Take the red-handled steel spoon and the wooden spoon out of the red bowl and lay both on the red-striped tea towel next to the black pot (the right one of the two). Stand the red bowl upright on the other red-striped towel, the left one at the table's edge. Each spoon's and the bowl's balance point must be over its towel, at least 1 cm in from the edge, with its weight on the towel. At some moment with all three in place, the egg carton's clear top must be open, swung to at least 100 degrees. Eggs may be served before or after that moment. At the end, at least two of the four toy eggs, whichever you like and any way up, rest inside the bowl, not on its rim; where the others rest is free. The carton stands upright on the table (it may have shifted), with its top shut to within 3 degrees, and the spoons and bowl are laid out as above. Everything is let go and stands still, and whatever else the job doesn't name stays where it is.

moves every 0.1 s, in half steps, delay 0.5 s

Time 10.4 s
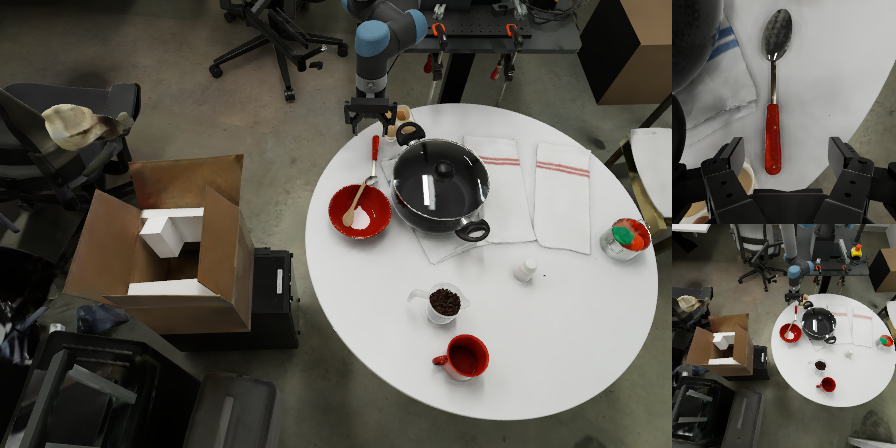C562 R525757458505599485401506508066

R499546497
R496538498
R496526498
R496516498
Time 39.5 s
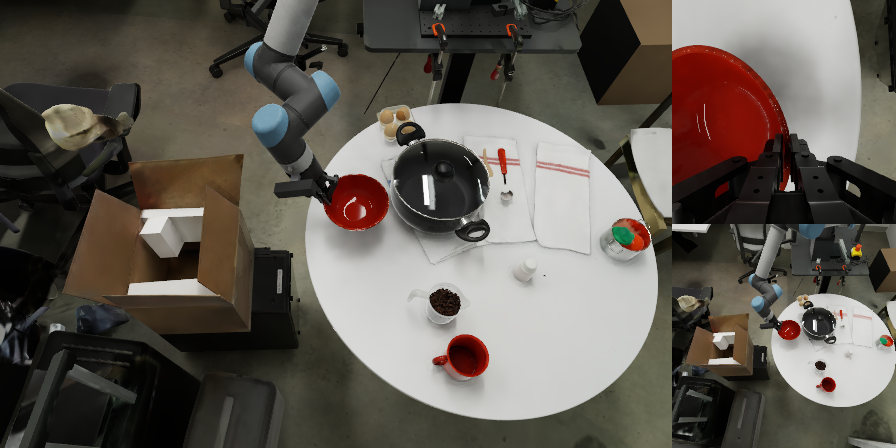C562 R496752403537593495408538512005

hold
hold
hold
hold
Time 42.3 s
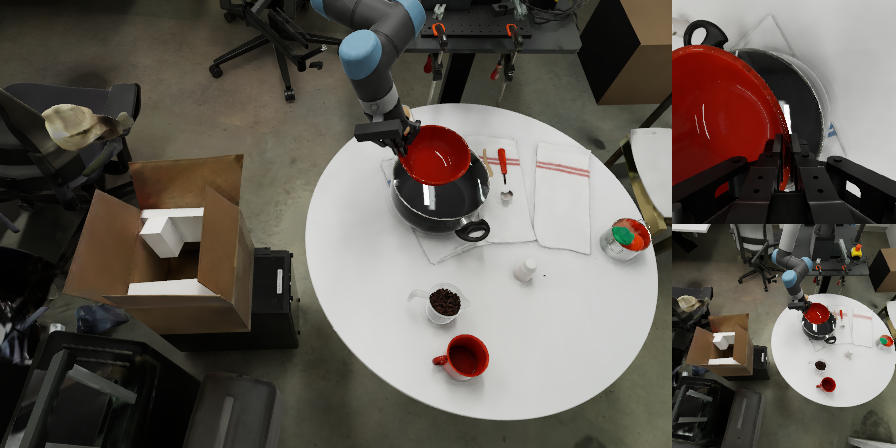C562 R545717416537593494409537516005

R716554557
R714564558500504500495
R711574559
R706584558
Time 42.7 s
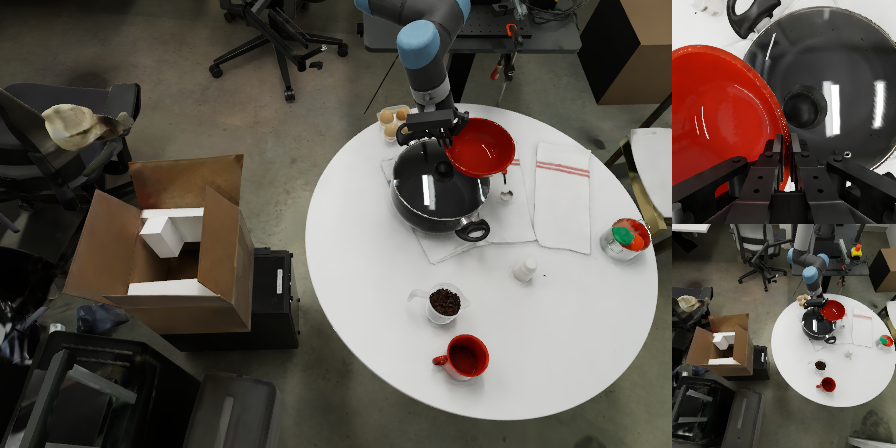C562 R568719422537593493409537518005

R705594558500504500495
R697606556
R690618555
R665624548
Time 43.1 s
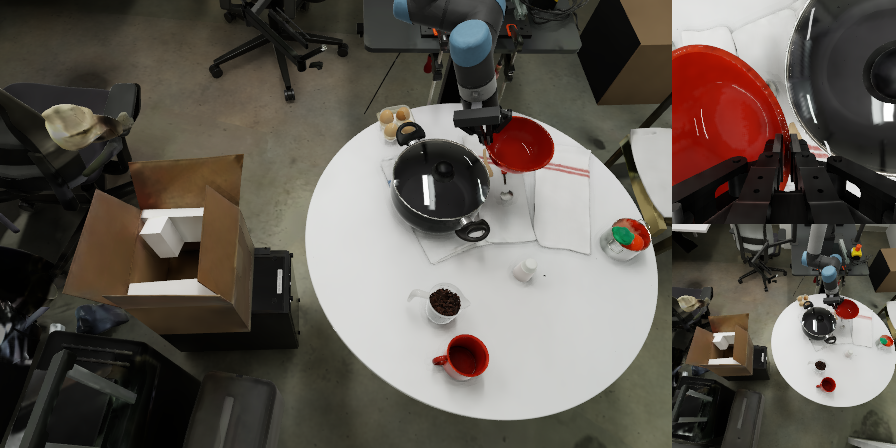C562 R597726429536593492409537520005

R641628542
R606616531
R577606522
R551592515
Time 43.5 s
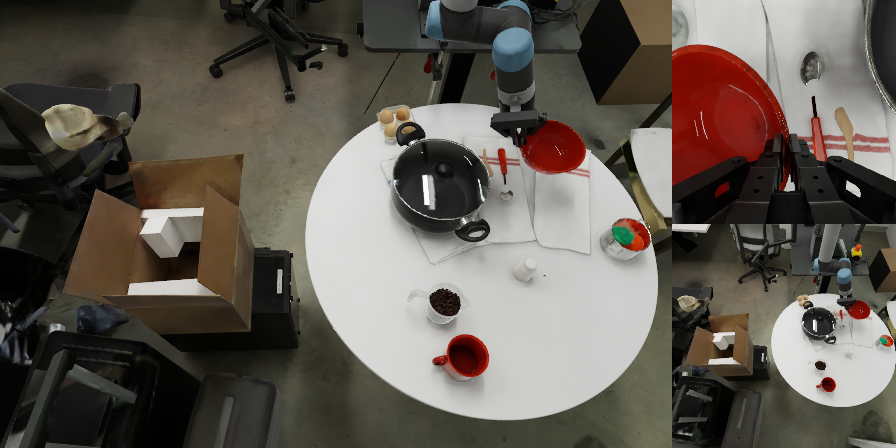C562 R618736435536593491409537521005

R533582510
R520568506
R512558504
R505542503
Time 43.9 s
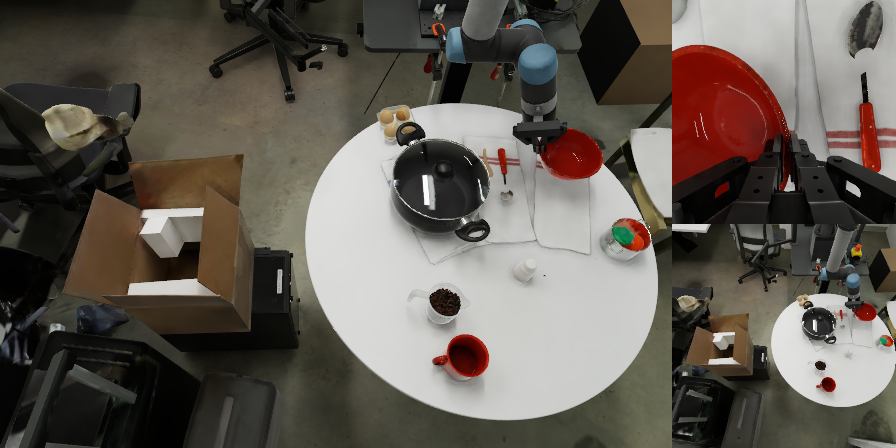C562 R637751440536593491410537521005

R504528502
R502516501500500500535
R502510501500500500535
R502506501500500500535
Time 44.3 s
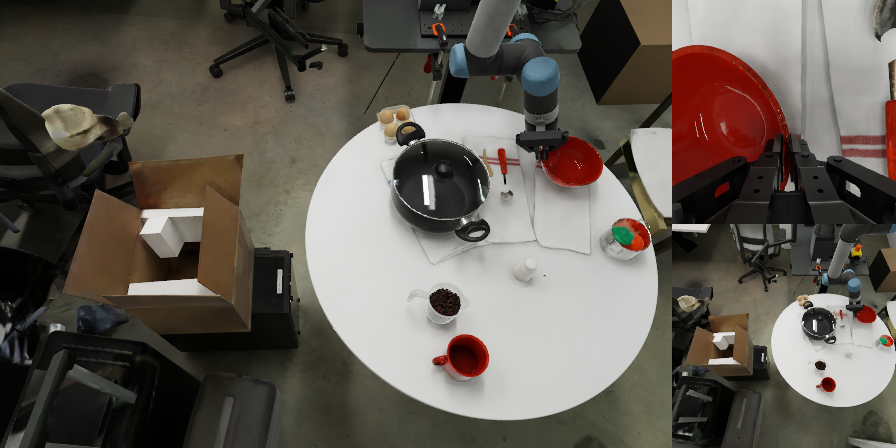C562 R641761441536593491410537521005

R502504501500500500535
R502502501500500500521
R500500500500500500506
hold
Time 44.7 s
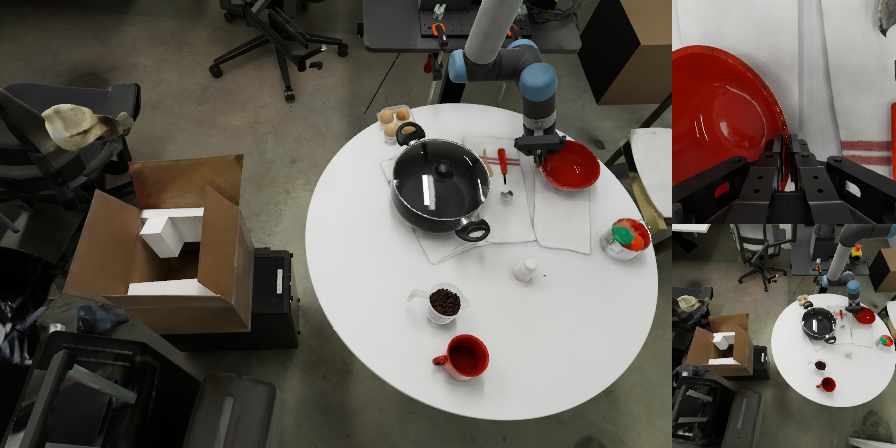C562 R641763441536593491410537521005

hold
hold
hold
hold
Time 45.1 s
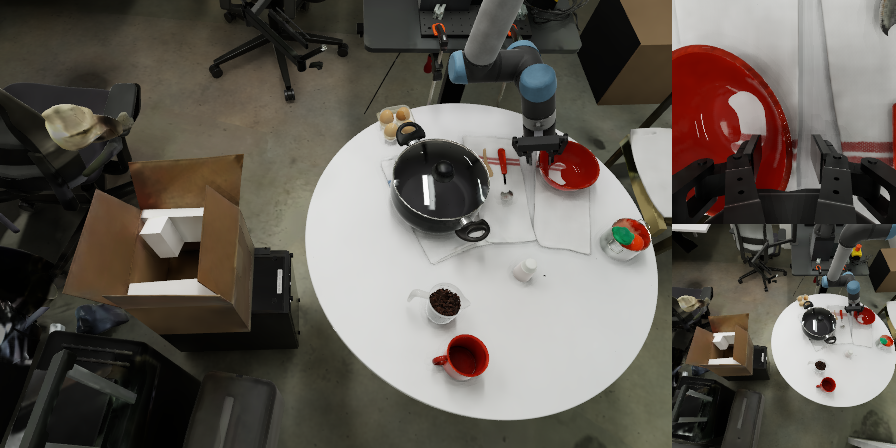C562 R641764441536593491410537521040

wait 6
R496488500
R490476502
R477444506
R463414510
R426394525502496505500
R395384537502494513500
R359400553504490522507
R332420566505486530507
R315444573504484536511
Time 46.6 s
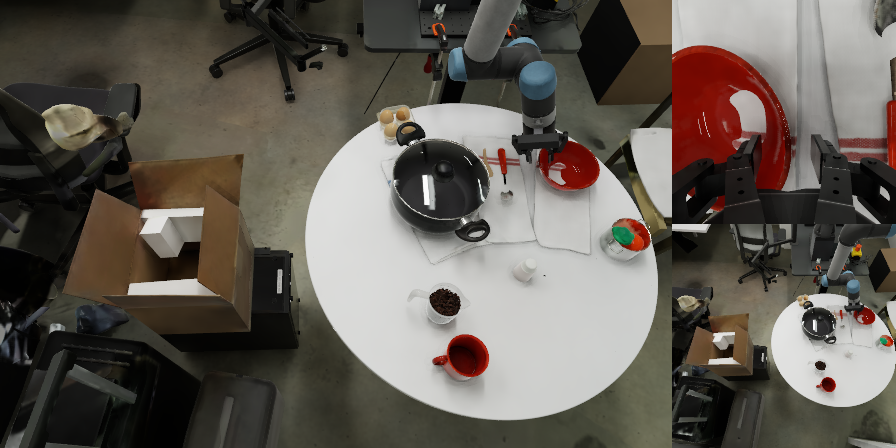C562 R639760442536593491410537521040

R304462578505482539511
R298478579505482539508
R295486580506482537508
R295492580506484532506
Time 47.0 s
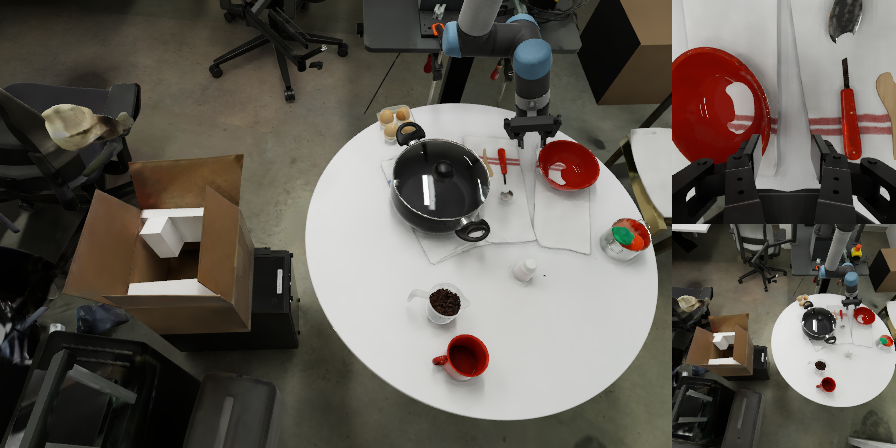C562 R626747446530595493407531519040

R295496580505486530506
R295496580504488522500
R297498581503490520500
R305498579502494513500
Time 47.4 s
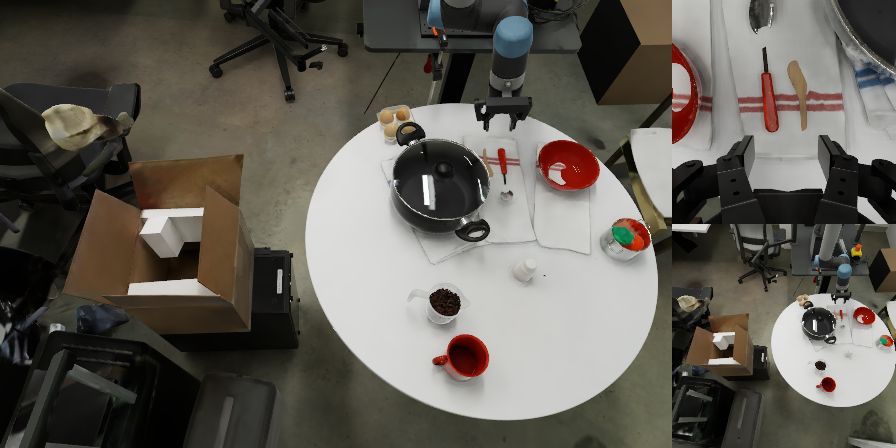C562 R605743454517598496402518513051

R315498577503496508500
R340496568
R362496561
R396496547
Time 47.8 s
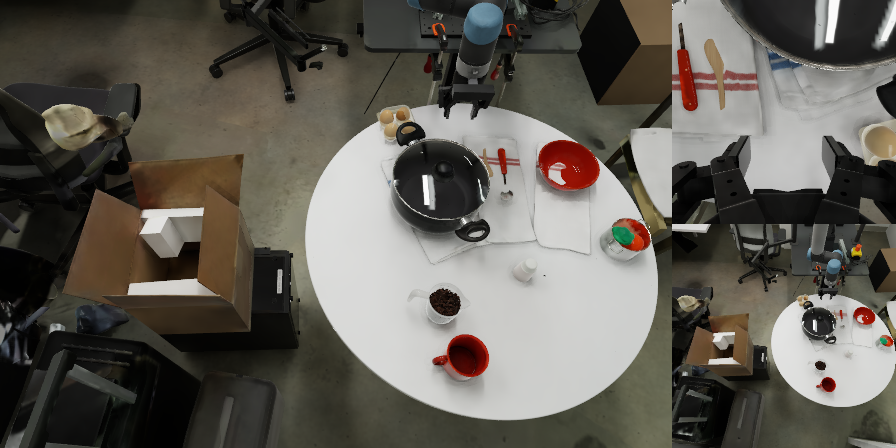C562 R580742463505600499400505507056

R425498535
R452500522
R473500513
R486500506
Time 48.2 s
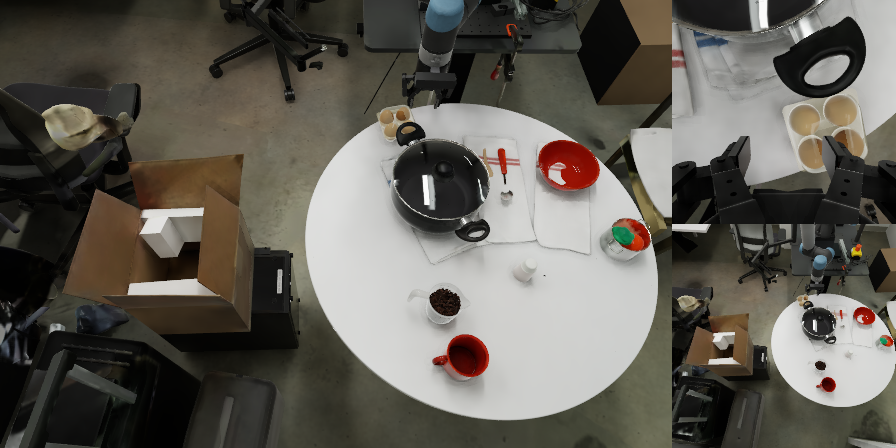C562 R555741473500600499400500505057

R494500503
hold
hold
hold
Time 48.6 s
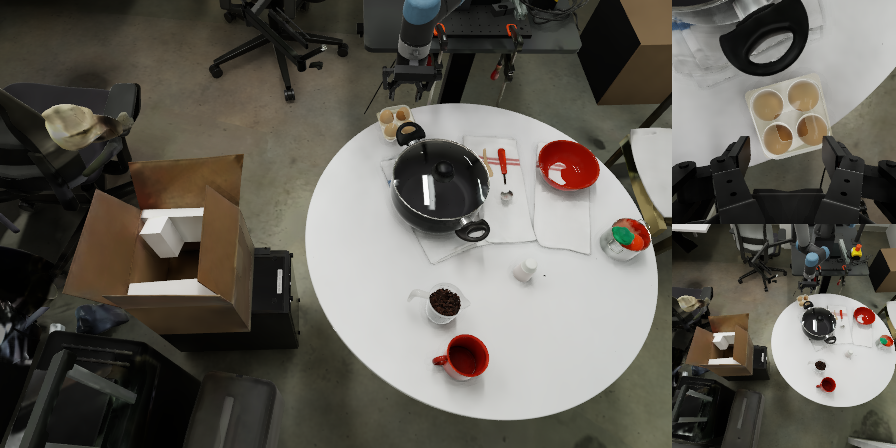C562 R547741477500600500400500505057

hold
R500512500
R500524500
R502552501
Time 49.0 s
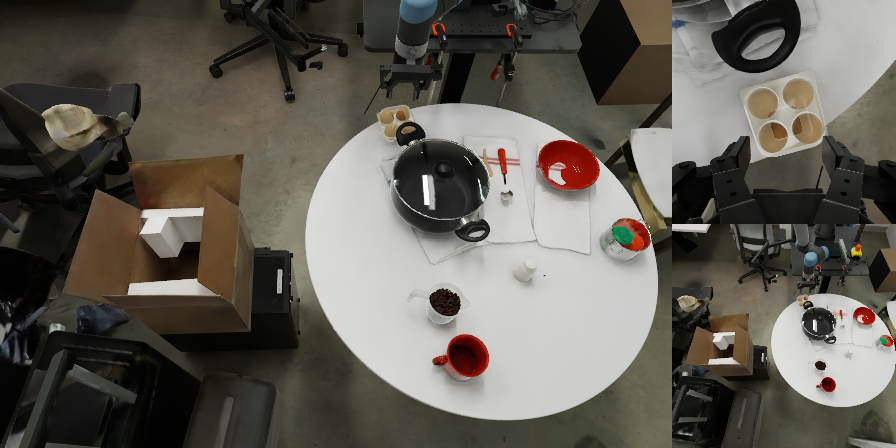C562 R546741477500600500400500505057

R502576501
R502584501500498500500
R502584501
R502574501
R502564501
R502552501
R502544501
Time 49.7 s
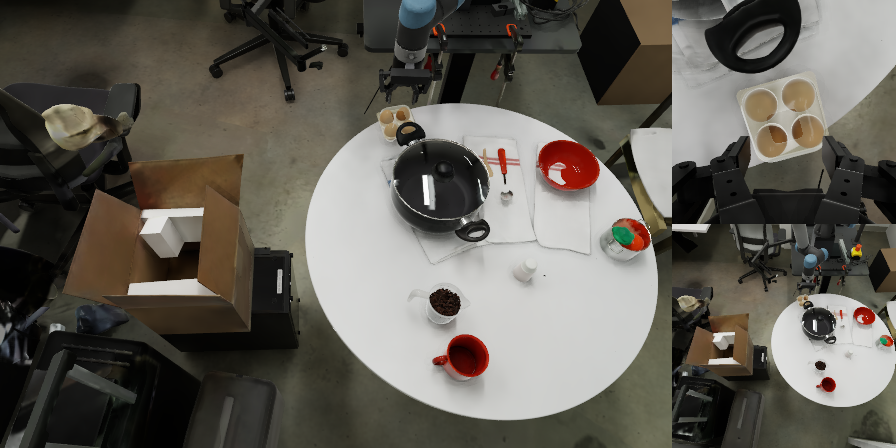C562 R546747477500600500400500505057

R502532501
R500522500
R502514501500492500500
R504508502500486500500
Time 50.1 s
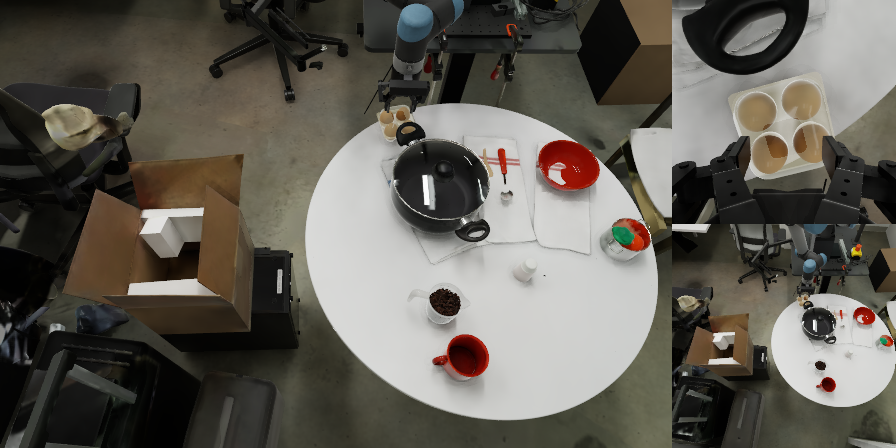C562 R546755477500600500400500504057

R507506504500468500500
R510506507500452500500
R515506510502436501500
R519506512502426501500
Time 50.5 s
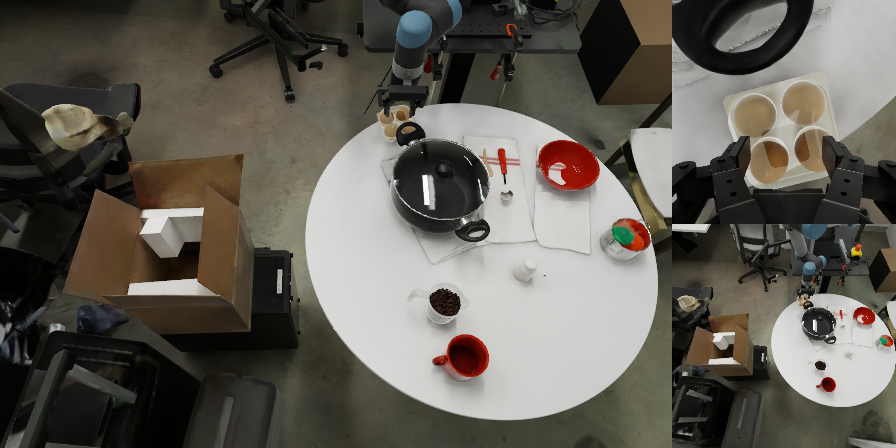C562 R546759478500600500400500504057

R522506514503418499500
R524504515503414499500
R526504516501414498500
R526504516501414498500
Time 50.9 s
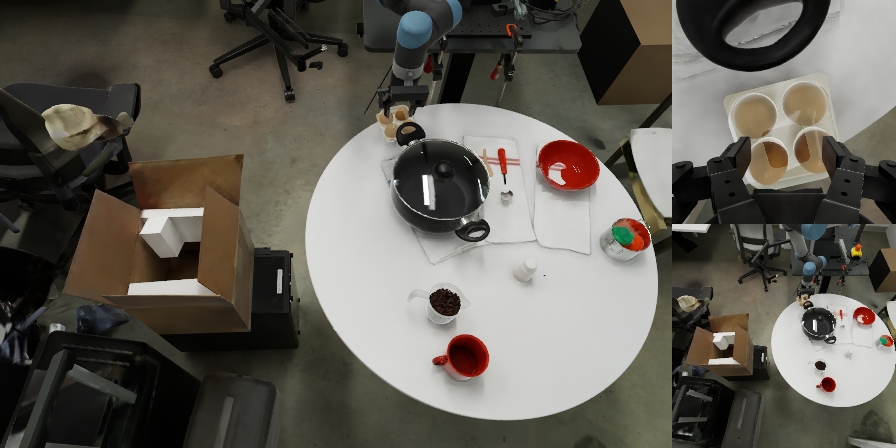C562 R546759478499600499401499490057

R524504515501420498500
R522504514501426498500
R519504512501442498500
R517504511501456498500
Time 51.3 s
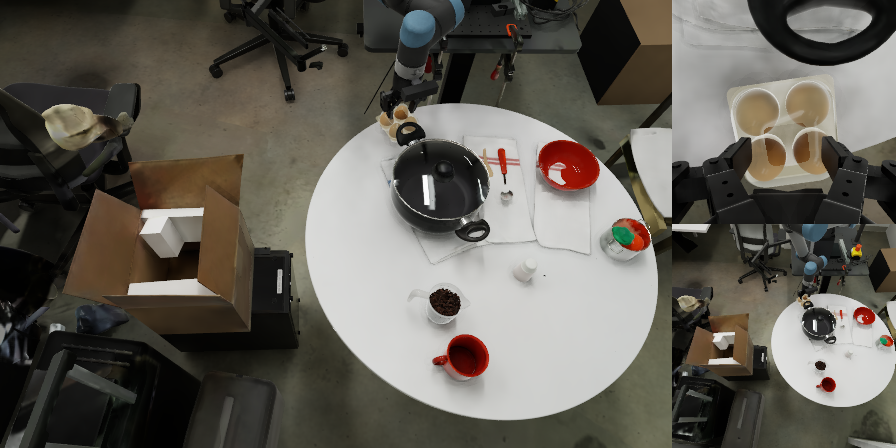C562 R548759479499600499410499457057

R514504507501472498500
R512504506501482498500
R511504506503490499500
R509504505
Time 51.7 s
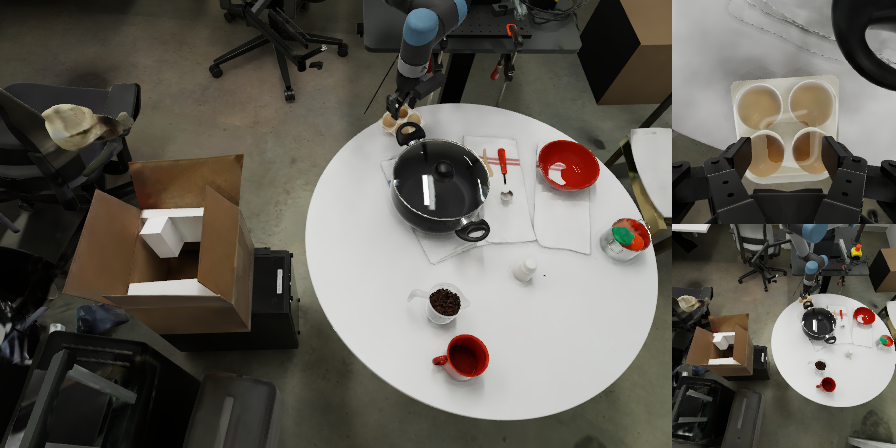C562 R550759480499600499426499433057

R509504505
R507504504
R507504504
R507504504
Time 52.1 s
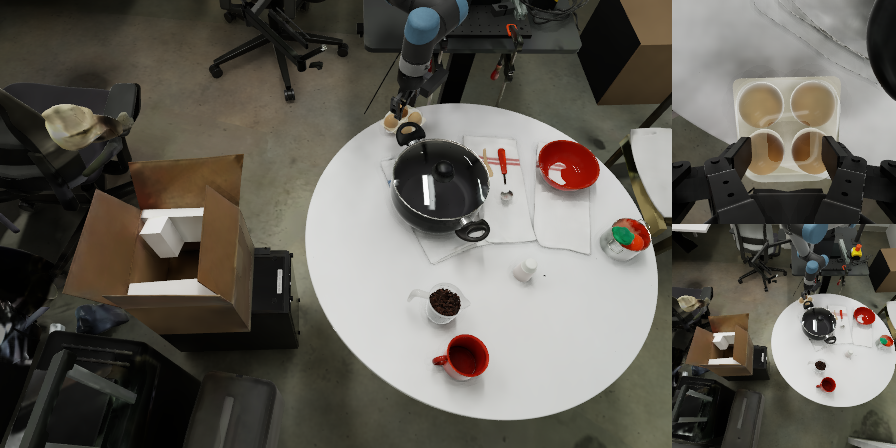C562 R551759481499600499437499423057

R505504503
R505504503
R505504503
R505504503
R505504503
R505504503
R505504503
R509504505501492498500
R510504507501486498500
R514504512501472498500
R518504516501460498500
R518504516501460498500
R518504516501462498500
R513504514501474498500
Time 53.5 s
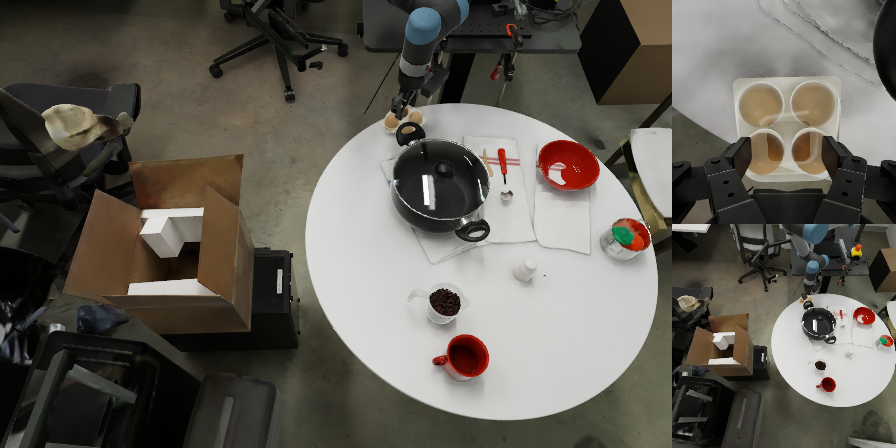C562 R551759481499600499438499422057

R511506510501484498500
R509506509501492498500
R508506506
R508492506
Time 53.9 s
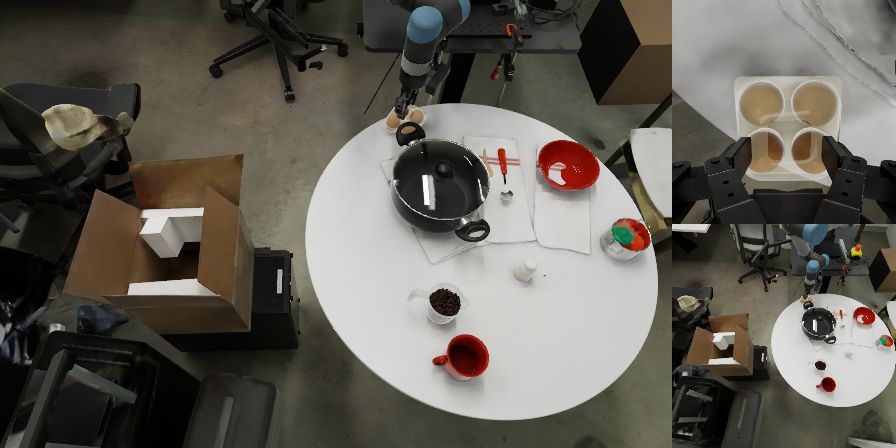C562 R552759482499600499449499414057

R508480506
R489466512502500496478
R468456517501504498478
R445458523501506498460
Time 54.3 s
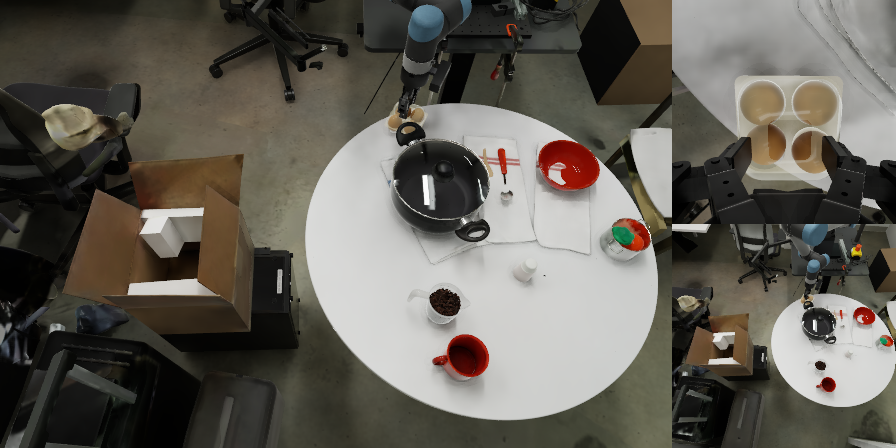C562 R553759483499600499457498410057

R429462528501508498460
R434472526501506498460
R443480522501506498466
R461488514500504500480
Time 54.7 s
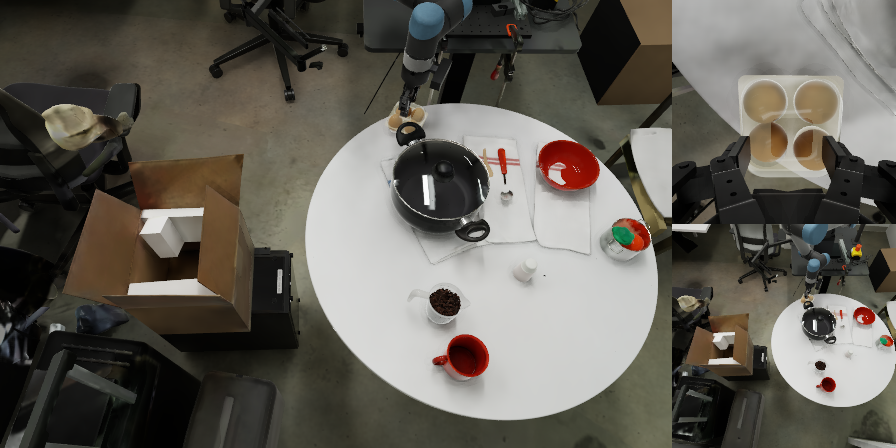C562 R552756484499600499457499410056

R477494509500502500485
R488496505
R495498502
hold
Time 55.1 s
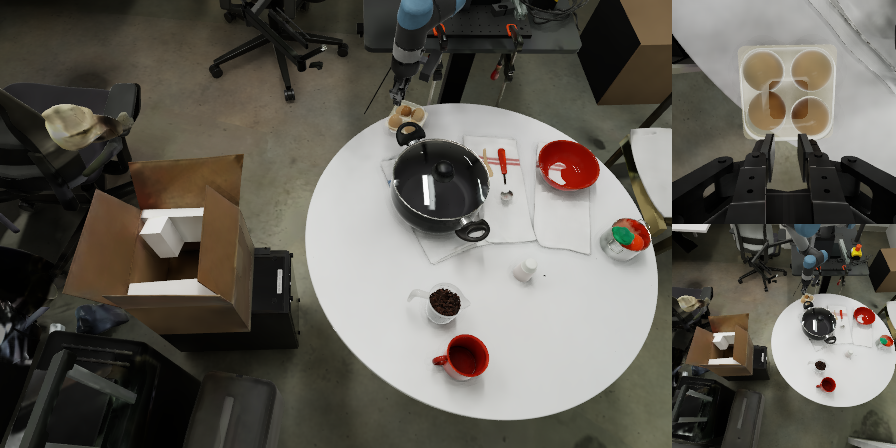C562 R544752487500600500454500411015

hold
hold
hold
hold
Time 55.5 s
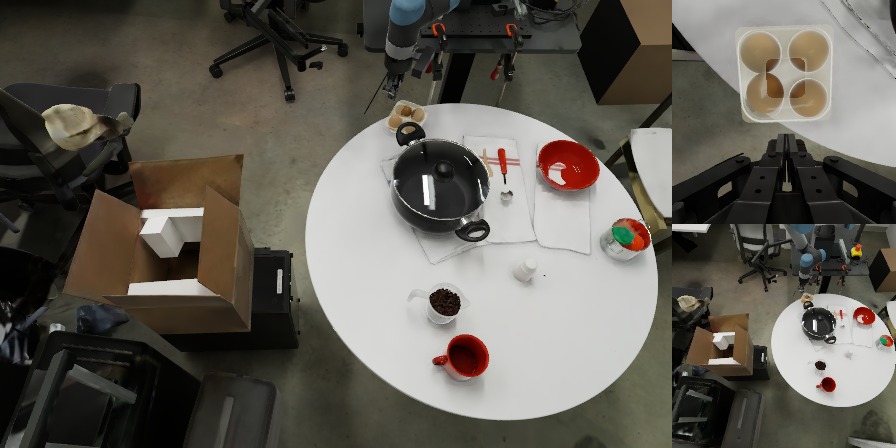C562 R542751488500600500454500411001

R494506503
R486512506500498500499
R477530509500496500499
R472546510500494500499
R477562509
R486574506
R495580502
R500582500
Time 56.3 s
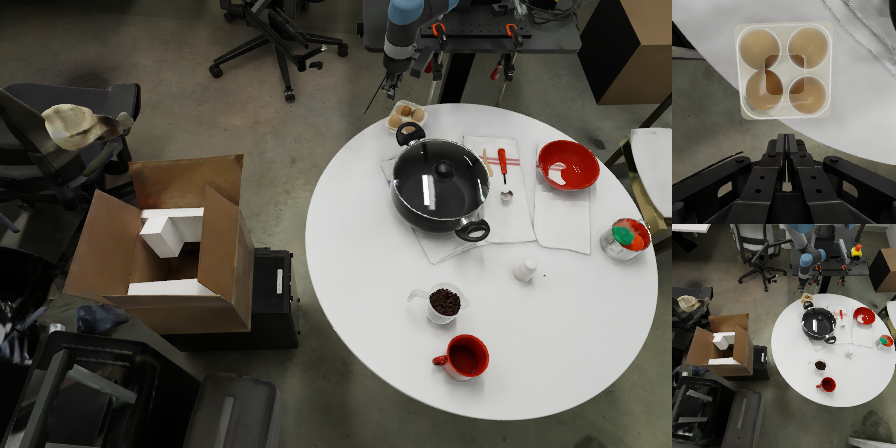C562 R540752488500600500454500411001

R503570499
R504558500
R504540500
R504526500
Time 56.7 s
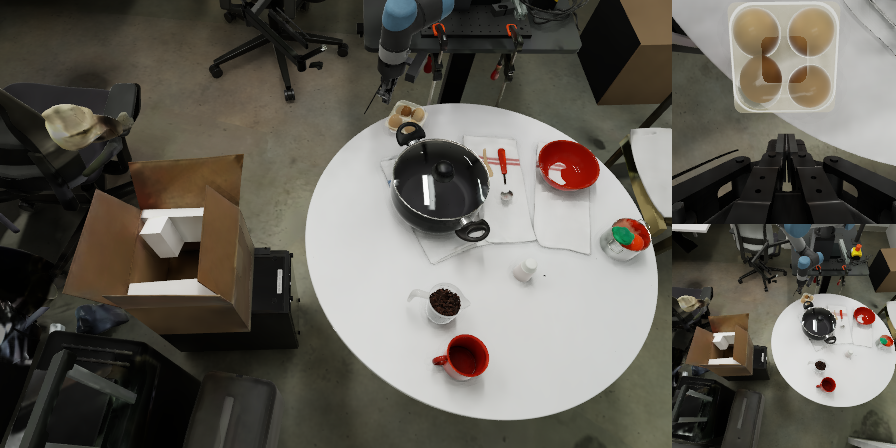C562 R538758489500600500456500410001

R508516497
R512510495
R514506494
R515504492
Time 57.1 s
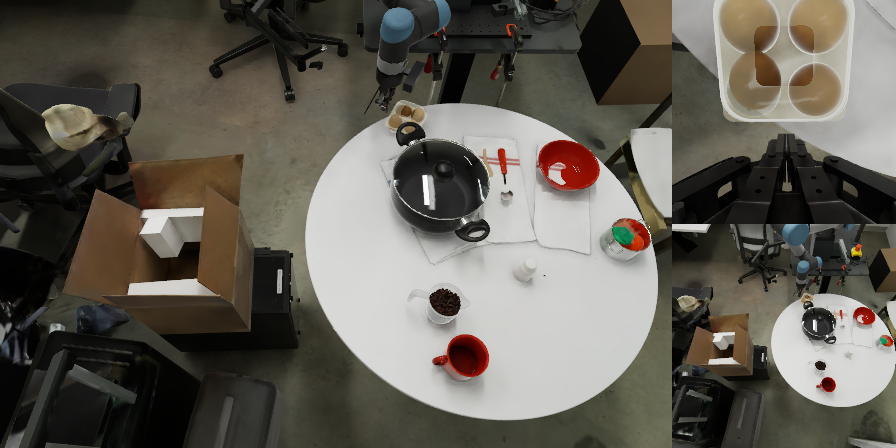C562 R538766489500600500456500410001

R512502495
R509502496
R508492497
R508484497
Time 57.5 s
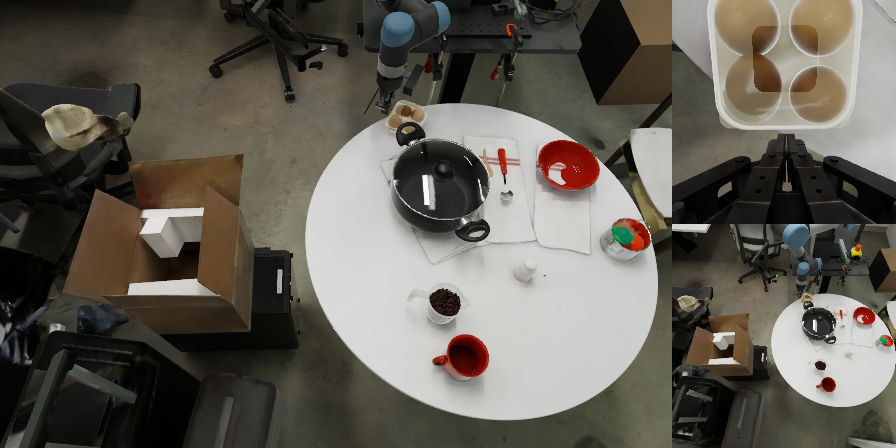C562 R539768489500600500456500410001

R511472497
R512462495
R512456495
R512452495
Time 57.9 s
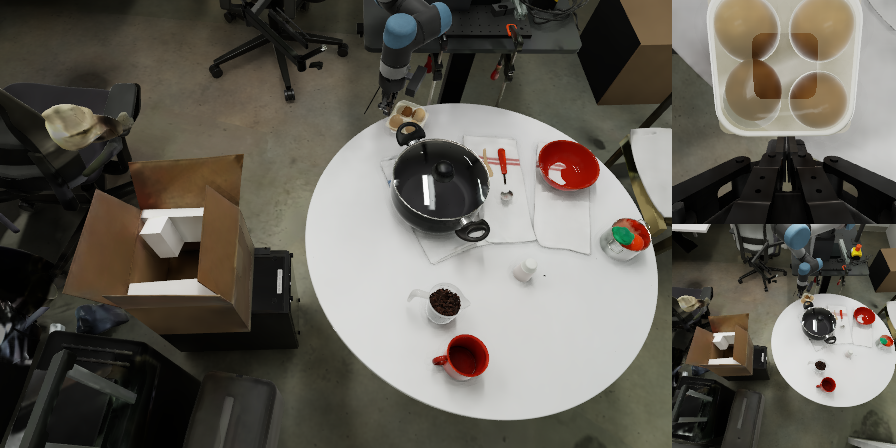C562 R540768488500600500456500410001

R512454495
R510456494
R508466497
R505476498
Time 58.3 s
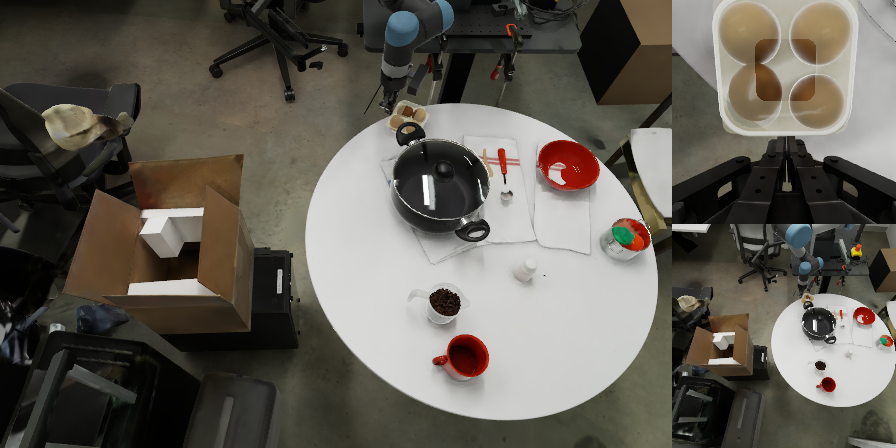C562 R541766488500600500456500410001

R497482501
R490486506
R485488508
R482488509
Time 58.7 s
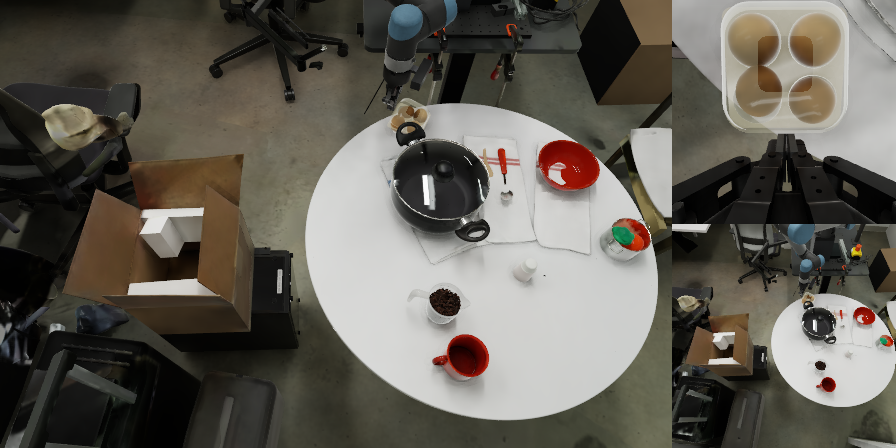C562 R542761487500600500456500410001

R485492508
R490492506
R494494503
R497496501
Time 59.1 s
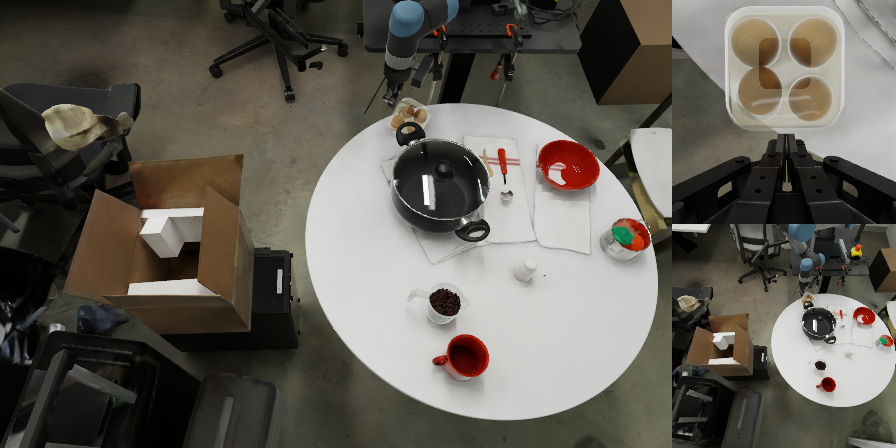C562 R542759487500600500456500410001

R499496502
hold
hold
hold
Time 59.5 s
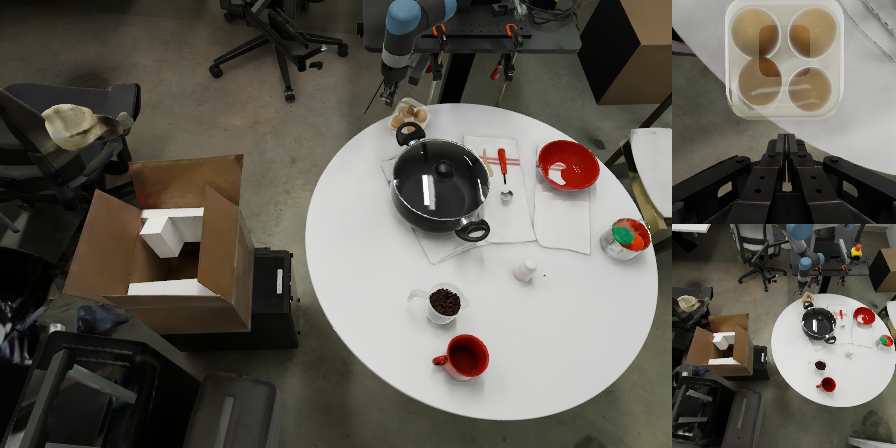C562 R540758488500600500456500410001

hold
hold
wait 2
R501506498497500492499
R504512497492500485499
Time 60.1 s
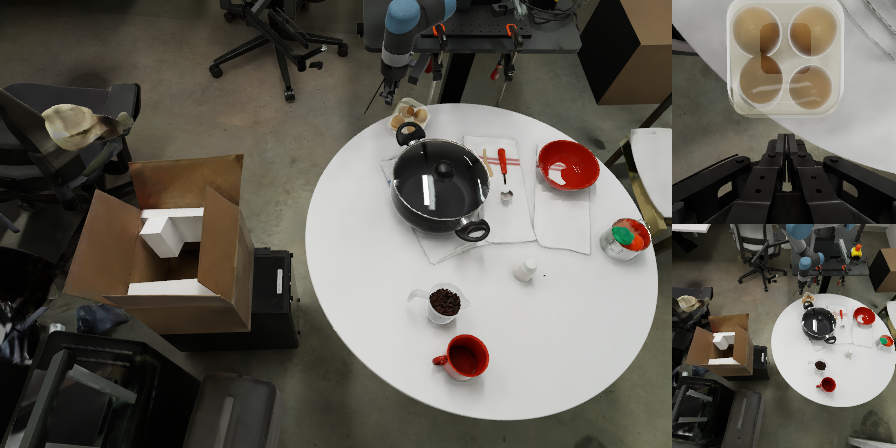C562 R540758488500600500456500410001

R506526497485500468499
R507538495477500454499
R509546496473500443499
R509548496469500439499
R509542496473500448499
R506534497478500457499
R506522497485500472499
R504516497491500482499
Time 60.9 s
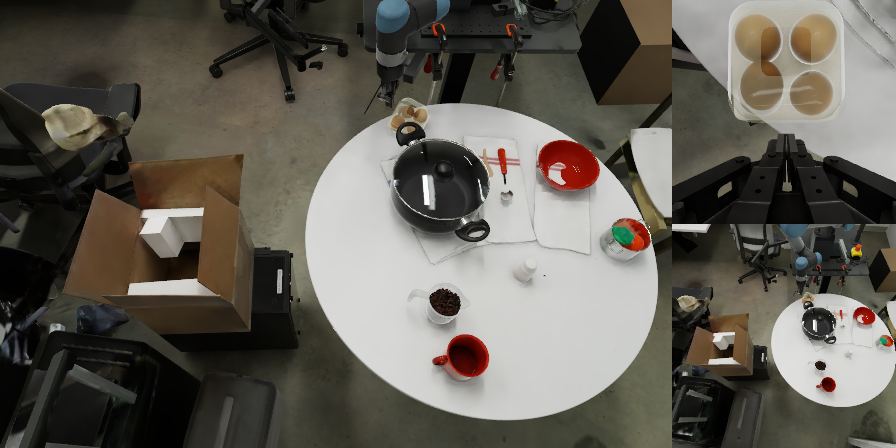C562 R540760488511599495456500410001

R509510496496500491499
R514508494
R517494493
R520480492
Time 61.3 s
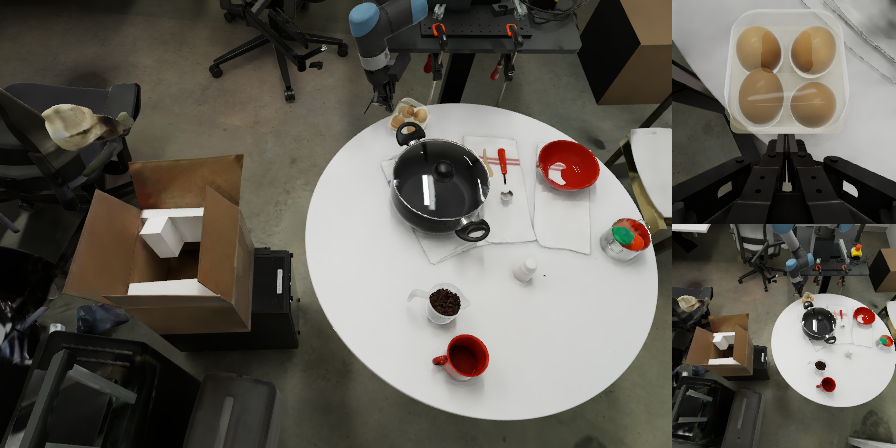C562 R541765488534592483456500410001

R521466491
R521454491
R522448489501500503499
R523446490504500509499
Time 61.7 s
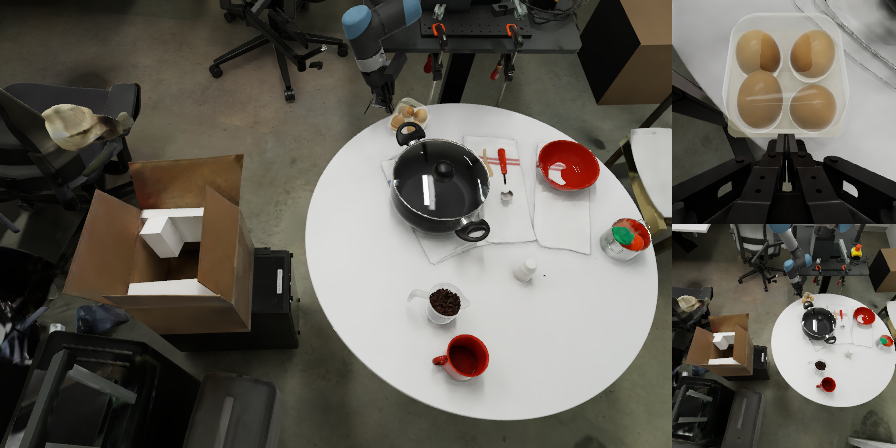C562 R542765487538591482456500410001

R524446488508500515499
R527448487509500521499
R533448484512500529499
R541446478515500535499
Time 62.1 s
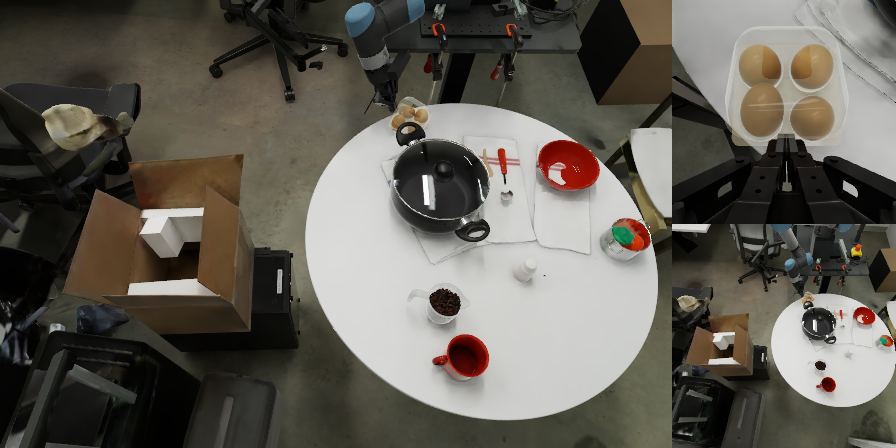C562 R544762487538591482456500410001

R550448474518500539499
R556448471519500542499
R564454468519500542499
R568460465519500542499
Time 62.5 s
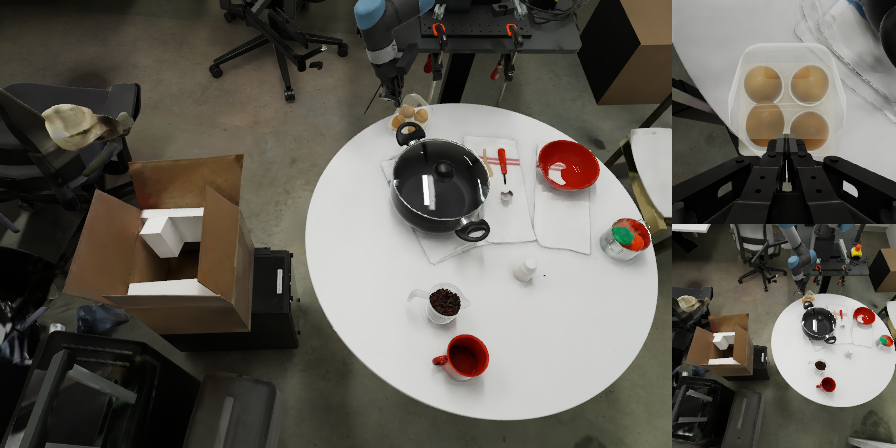C562 R547756485533593484456500410001

R573468464515500535499
R576476463512500529499
R579486460508500520499
R579496460503500511499
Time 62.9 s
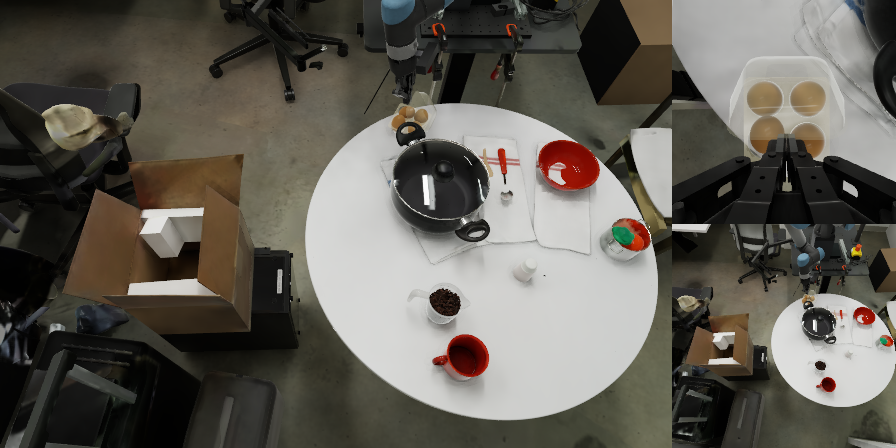C562 R553749482517598493456501410001

R569502464502500505499
R559506470
R539506477
R524504483
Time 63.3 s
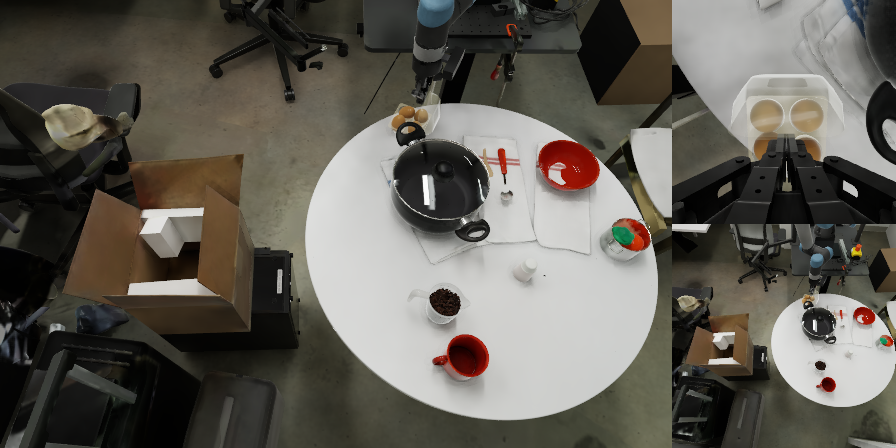C562 R562745478503600499456500410001

R500500496
R481498506
R450494519
R426492529
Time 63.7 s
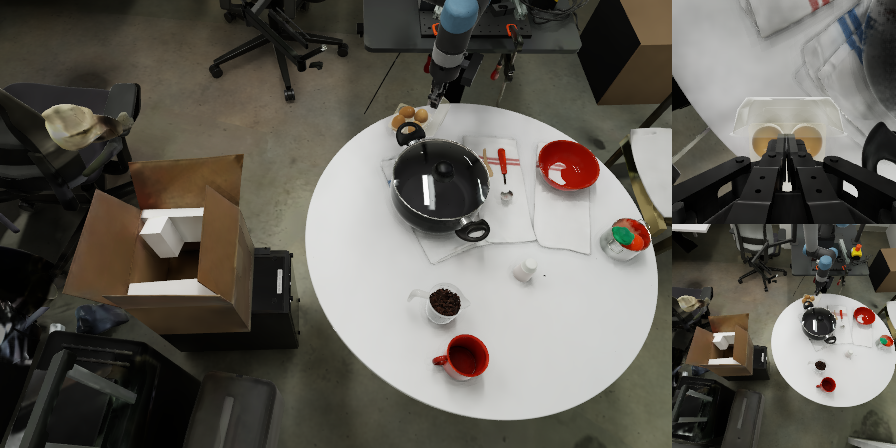C562 R570745474501600500456500410001

R424492528500510500514
R429494524500520500505
R434498518500548500522
R437502512500572500522
